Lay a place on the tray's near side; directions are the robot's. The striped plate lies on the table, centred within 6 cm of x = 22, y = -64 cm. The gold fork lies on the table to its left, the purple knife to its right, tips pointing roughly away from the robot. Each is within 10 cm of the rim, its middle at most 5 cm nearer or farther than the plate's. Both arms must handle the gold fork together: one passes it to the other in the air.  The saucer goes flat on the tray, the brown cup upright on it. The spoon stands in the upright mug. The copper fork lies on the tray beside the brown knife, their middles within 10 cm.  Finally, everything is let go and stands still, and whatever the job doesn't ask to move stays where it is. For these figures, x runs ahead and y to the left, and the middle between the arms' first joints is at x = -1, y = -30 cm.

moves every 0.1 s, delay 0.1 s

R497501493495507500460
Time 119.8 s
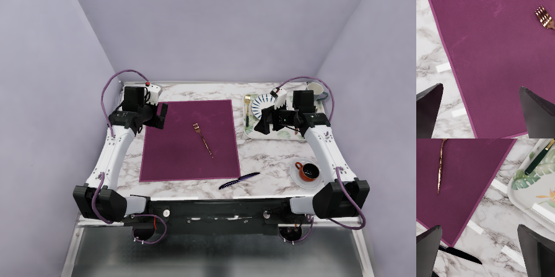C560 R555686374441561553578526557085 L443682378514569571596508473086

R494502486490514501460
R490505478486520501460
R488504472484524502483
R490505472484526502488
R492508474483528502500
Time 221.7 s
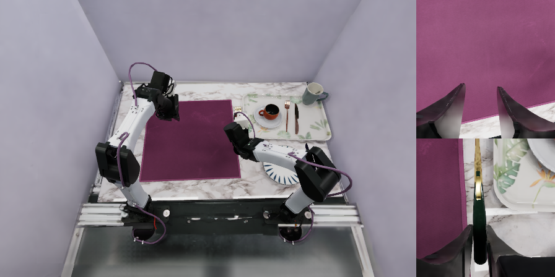C560 R537718377511554583598480500015 L464693385521587544598479495036

R501468471514508495490 L543504497495496499500
R501472473514509496490 L541504497495496499500
R498475479512509497490 L542505495495497500500
R494475485511509499490 L542505495494497500500
R491475492509508500490 L541505496494497500500
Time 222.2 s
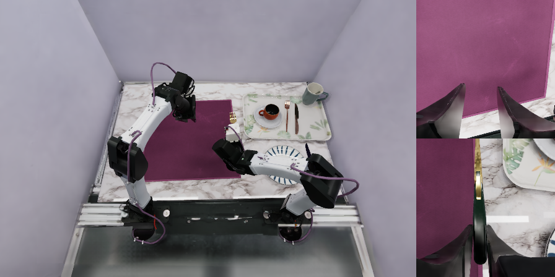C560 R531715363511547587596474502015 L482694383523588541597477494036

R489473500509508502490 L541505495494496500500
R487473505509507502490 L540506494494496501500
R490473507509507502490 L539506493494496501500
R495474509509507502490 L540506493494497501500
R499474510509507502490 L539507493494497502500
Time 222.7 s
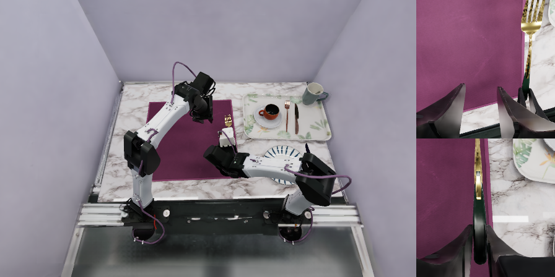C560 R524714359511547588596473502015 L500694382526589537597475494036

R503474511509507502490 L536507494494497502500
R504474511509507502490 L523508494495497503500
R503474511509507502490 L517508494495497503500
R503474511509507502490 L513507495496497503500
R503476510508506502490 L515505498497498503500
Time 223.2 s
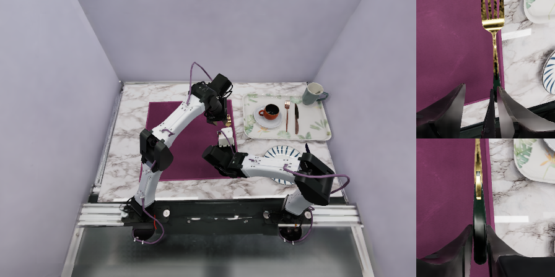C560 R524713359512546588596474501015 L514694380527590534596474494036

R505483507506505501490 L514507498497498503500
R506491503504503499490 L511509495497499503500
R504495501 L508509495497499503500
R502496501 L505507498498498503500
R501497500 L506505501499498502500
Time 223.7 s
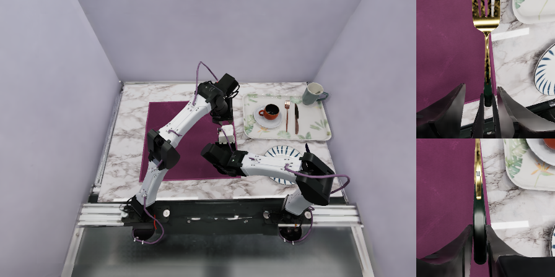C560 R524709361515540590596474495015 L519694380528590533596473494036

L507506501
L507507500
L505508499498499502500
L502509498498499503500
L498510497497499503500
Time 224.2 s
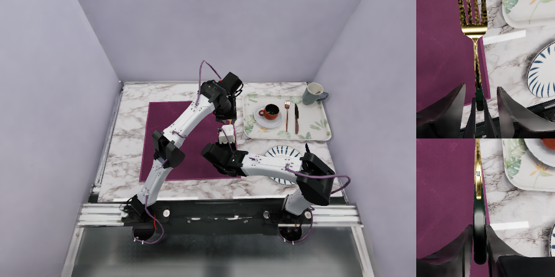C560 R524708361516540590597475495015 L523693381529589535596472493036

L497508497498499503500
R499502500 L498508497498499503500
R499502500 L498508497498499503500
R499502500 L498507498498499503500
R499502500 L498506498498499502500
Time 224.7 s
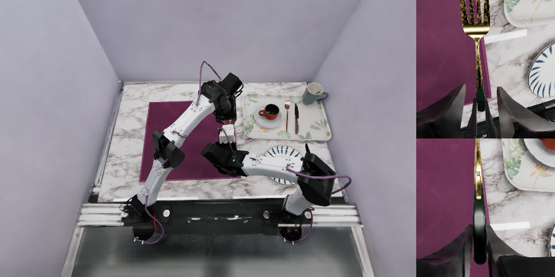C560 R524708361515540590597475495015 L523694381528590534596472494036

R499502500 L498506499
R499502500 L500503501
R499502500
R499502500
R499502500
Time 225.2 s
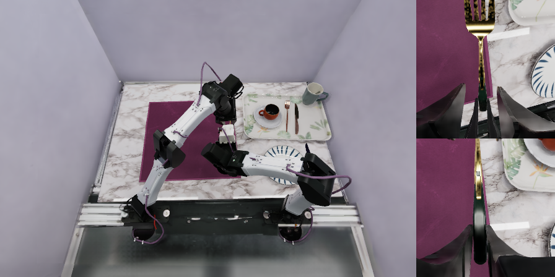C560 R524708361515540590597475495015 L522695380526591532596474495036

R499502500
R499502500
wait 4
L504504505502500499500
L507510509
L507510509
L507514509
L507516509
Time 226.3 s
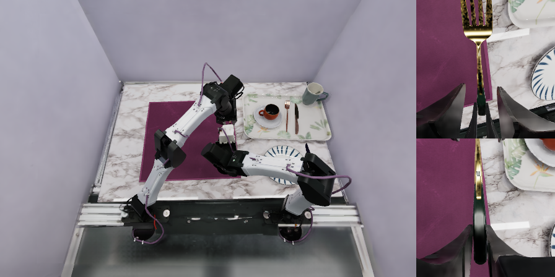C560 R524708361515540590597475495015 L523697381526591533596474495036

L506516509
L506514508
L506510507
L505508506
L504508506
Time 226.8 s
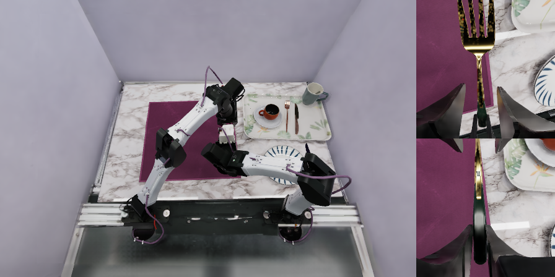C560 R524708361515540590597475495015 L524702383526591532597474495036

L503511505501500500500
L502508505
L503502505
L503502505
L502502503
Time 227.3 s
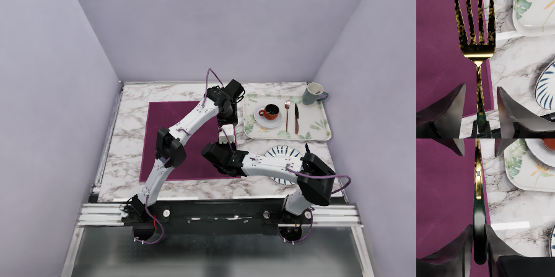C560 R524708361515540590597475495015 L525705383525591532597475495036

L502503503
L502503503
L501503503
L501502502
hold
L501497501
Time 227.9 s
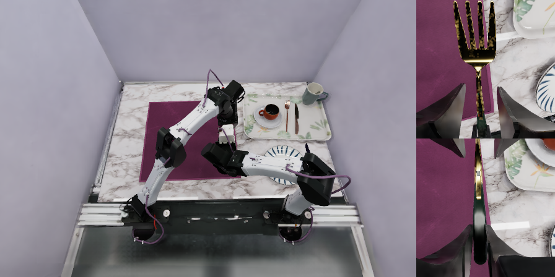C560 R524708361515540590597475495015 L525706384525591532597475495036

L500497501
L500497500
L499498499
L499498499
L499498499
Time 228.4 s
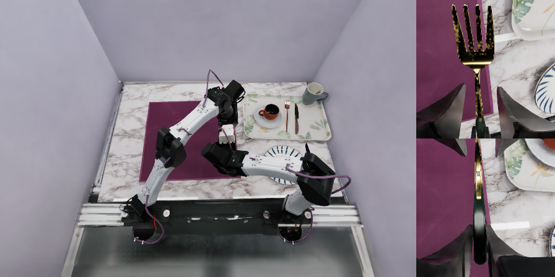C560 R524708361515540590597475495015 L525706384526591533597474495036

L500496500
L500495500500500499464
L500495500500500499464
L500495500500500499476
L501495499500500499495
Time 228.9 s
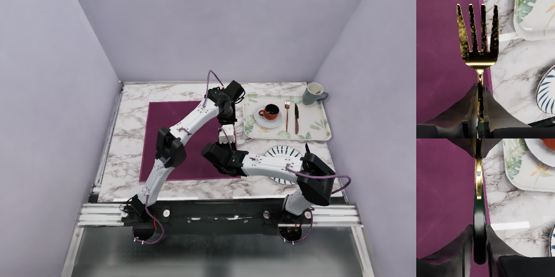C560 R524708361515540590597475495015 L525707384525591533597475495006

L501495499500500499495
L501495499500500499495
L501496499
L502497499
R501502499 L501498498
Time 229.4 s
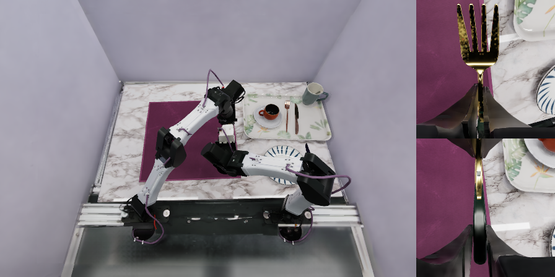C560 R524707362515539591597475495015 L525706384525591534597475495006

R501502498 L501498498
R501503498
R501503498
R501503498
R501502498
R501503498
R501502498
R501502498
R501502498
R501502498
R501502498499500500522
R501502499499500500522
R501502499499500500520
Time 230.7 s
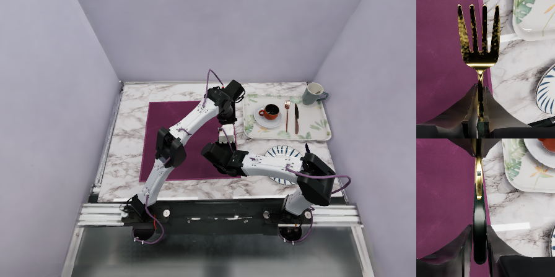C560 R524708361515540590597475495025 L525706384526591533597475495006

R500497502 L499500502
R499494504504502501500 L498500504
R499494504504502501500 L498500504
R499494504504501501500 L498500504
R499494504504501501500 L499500503
R499494504504501501500 L499500503
R500495503503501500500 L499500503
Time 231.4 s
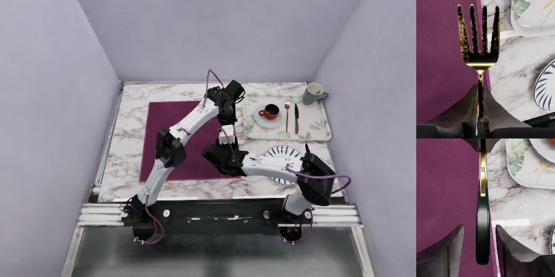C560 R524709361514542590597475496036 L525706383527591531596474495006

R501497502 L499500503
R502499501 L500500502
hold
hold
hold
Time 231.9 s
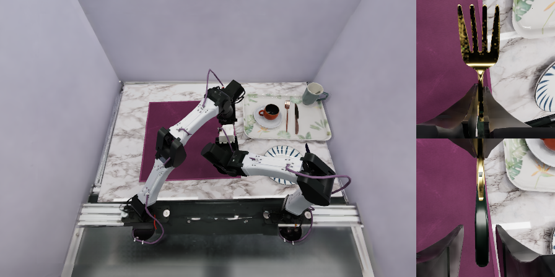C560 R524708362515540590597476495036 L525706384526591532597474496006

hold
hold
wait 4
R495494492501501505500
R489488485503502508500
R498486476501501505500
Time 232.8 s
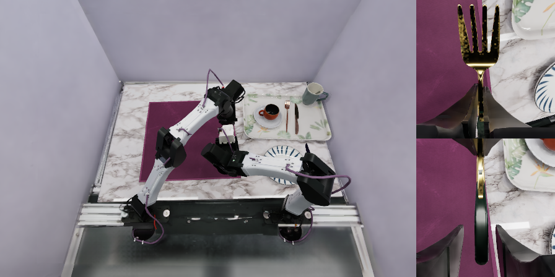C560 R524708361515540590597475495036 L525706384526591533597474496006

R507484469498500500500
R522482477497499500500
R535482487496499502500
R543485497496498504500
R548494502494497504500
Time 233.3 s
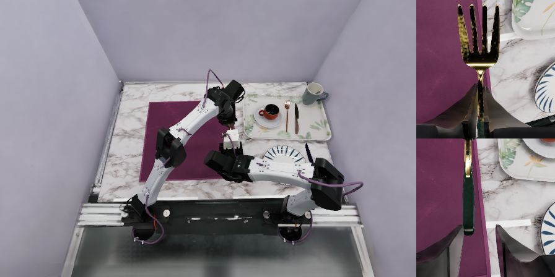C560 R530704353514541590597477496036 L525706384526591533597474496006

R540499505494495505500
R533501506494493506500 L504500495
R529501506494492506500 L508501491498499500495
R529500506494491506500 L511501487497498500495
R529500506494490507500 L520506480496498500495
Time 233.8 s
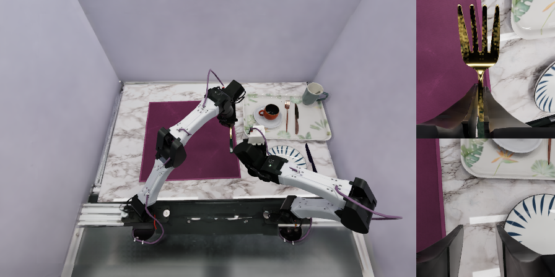C560 R551703356514546588598481494036 L526705384526591533596474495006

R529500506494489507500 L524514473494498501495
R527500506495488507500 L526525469492497502495
R525499507496488507500 L526535468491497503495
R523499508496487508500 L525544469490496504495
R522498509497487508500 L523551472490496505495
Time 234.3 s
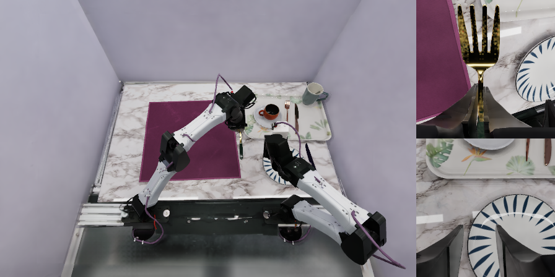C560 R570702358512551585599487494036 L537703374531590532595469494006

R522497510498487508500 L523554473490496505495
R521496511499487508500 L524555474491496505495
R521495512500487508500 L523555473491496506495
R510493511501486507500 L517548479492497505495
R510491513502488506500 L517547478492497506495
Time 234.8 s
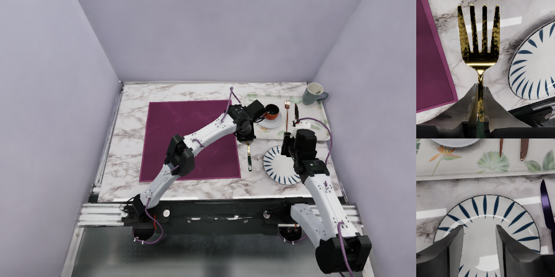C560 R588704359511557582599493491036 L546713364530592526595470497006

R512488515503489506500 L518546477492497505495
R516485516504491506500 L519545476492497505495
R518481516505495505500 L519544479493498504495
R511478517506494504500 L518539481494498503495
R505478516507494503500 L514533487495498502495
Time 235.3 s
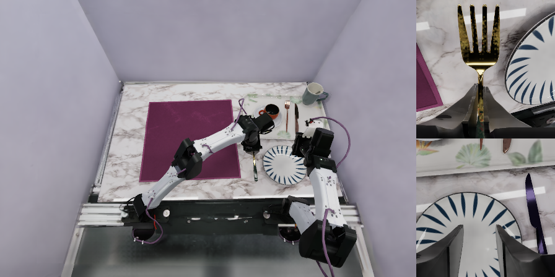C560 R599707360509562578599498490036 L553723356527594521596473499006

R499480515507493502500 L509532492496498502495
R495481513507493502500 L506532495497498502495
R492481514507493502500 L504532496497499502495
R493481513507494502500 L501534494496499504495
R493481513507494502500 L497535493496499505495
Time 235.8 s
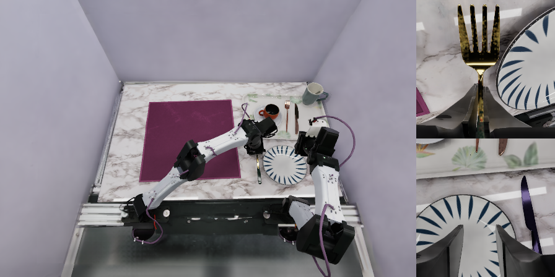C560 R601706360508562578600499491036 L557726355529593521595470500006

R494480513507494502500 L496535492495499506495
R494482512506495501500 L494537492495499506495
R496487509505496501500 L493536492495499506495
R497495505503498500500 L493535492495499506495
R498499502 L494530492495499506495
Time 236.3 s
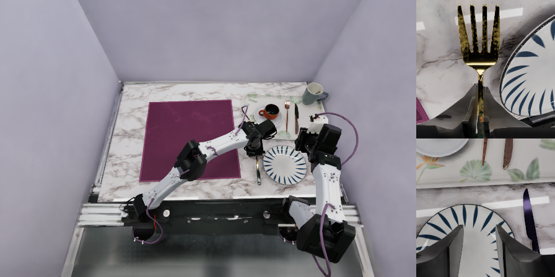C560 R600701364504557582600500495036 L557730354528594520596471500006

L496524493496499505495
R499502499 L497523493496499504495
R499503499 L496523494496499504495
R500502499 L496523494496499504495
R500502498 L496523493496499505495
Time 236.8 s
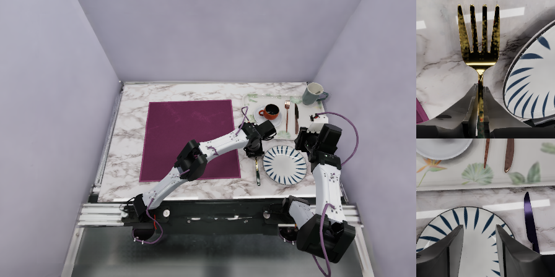C560 R600701364504556583600500495036 L557731354528594520596472500006

R501502498 L496521493496500505495
R500503498 L496514494497500503495
R501502498 L497503497
R501502498 L498494499
R501502498 L498495499
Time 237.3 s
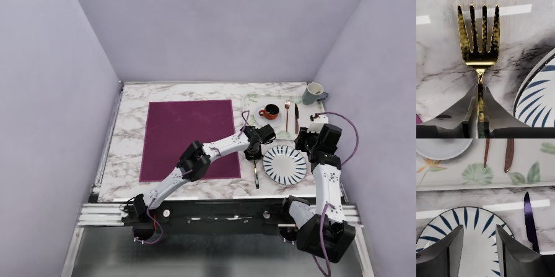C560 R600701364504556583600500495036 L556738353524596517597476501006

R501502498 L498495499
R500502499 L498495499
R500502499 L498495500
R500502499 L498495500
R500502499 L498495500
R500502499 L498495499
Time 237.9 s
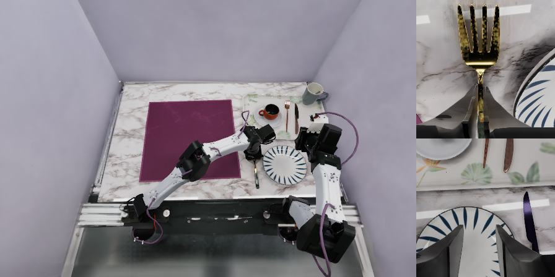C560 R600701364504556583600500495036 L556738353524596517597476502006

R499502499 L498495499
R499502499 L499495500501501500523
R499502499 L500495500501501500523
L501495501501500500521
L500498502
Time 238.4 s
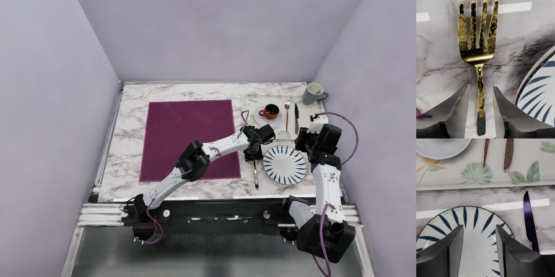C560 R600701364504557582600500495036 L555738352524596516597476502027

L501498503
L502498503
L502498503
L503498503
L503499503
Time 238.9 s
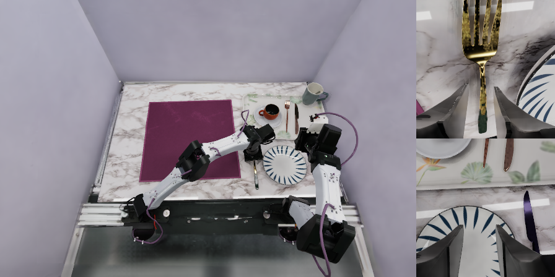C560 R600701364504557582600500495036 L555737351523596516597477502028

L502501503
L502501503
L502501503
L502501502
L502502502
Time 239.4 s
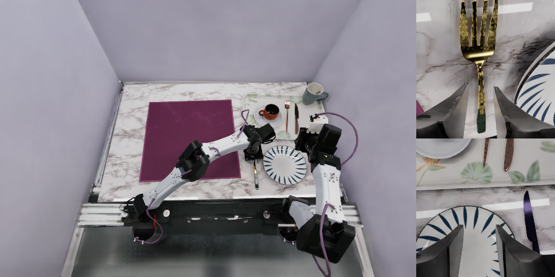C560 R600701364504557582600500495036 L555736352523596516597476502028

L502502501
L502502501
L501503501
L501503501
L501503500
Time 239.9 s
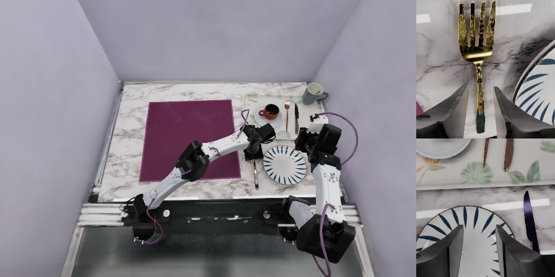C560 R600701364504557582600500495036 L556736352524596517597476502028

L500503499
L500504499
L498494499500501500500
L497484498501501499500
L489470495502502500522
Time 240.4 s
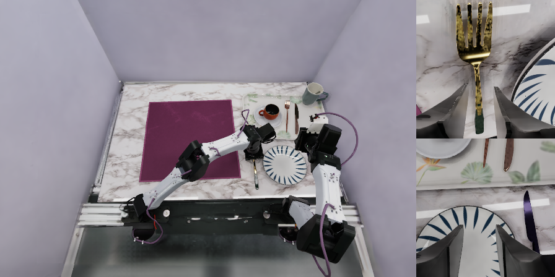C560 R600701364504557582600500495036 L556736353524595517597475502028

L482457492503503501522
L469444493504504501516
L460435495505505501500
L455437497506505500500
L456443500507506500500
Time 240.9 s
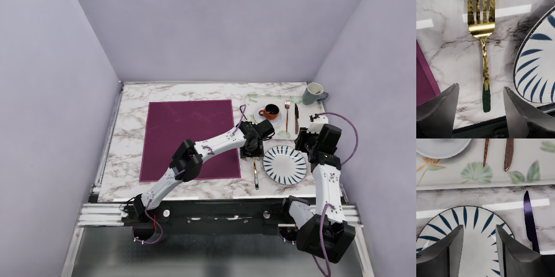C560 R600701364504557582600500495036 L550723351526594520597474496050

L462464502505504502500
L471481503503502502500
L477494500501501503500
L479500497499501504500
L483496498
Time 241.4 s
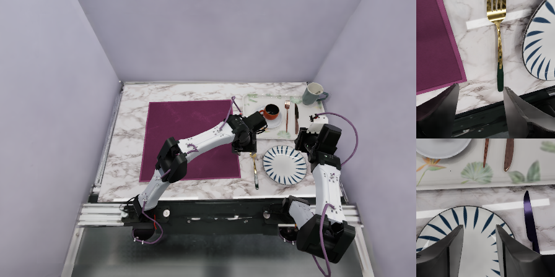C560 R600701364504557582600500495036 L541713351526593524596475491050

L487490500
L489488500
L492488500
L492489500
L493490500
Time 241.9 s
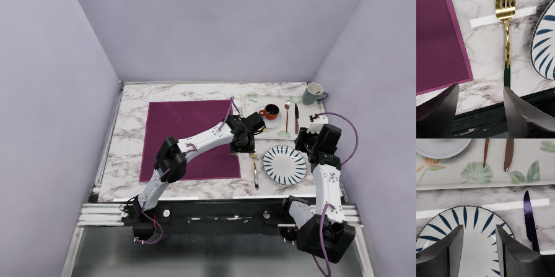C560 R600701364504557582600500495036 L539713351525594523597477490050

L493490500
L493491500
L495494500
L497499499
L499503499
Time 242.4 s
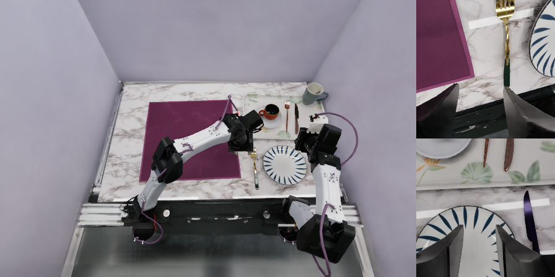C560 R600701364504557582600500495036 L537710352527593525596475491050

L500505498
L500505498
L500504499
L500504499
L500504499
L500504499
L500504499
L500504499
L500504499
L500503499
L500503499
L500503499
L500503499
L501503500
L501503500
L501502500
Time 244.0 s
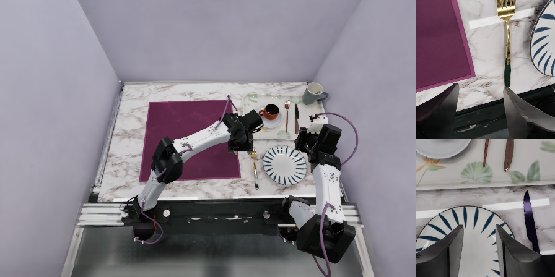C560 R600701364504557582600500495036 L537710351526593524597475491050

hold
hold
hold
hold
hold
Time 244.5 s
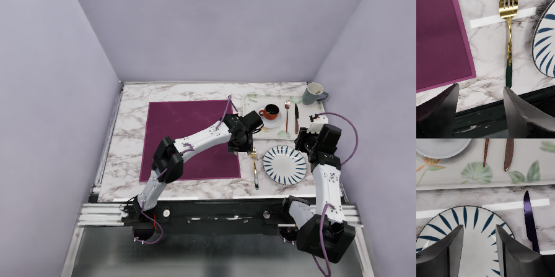C560 R600701364504557582600500495036 L537711351525594524597476491050

done
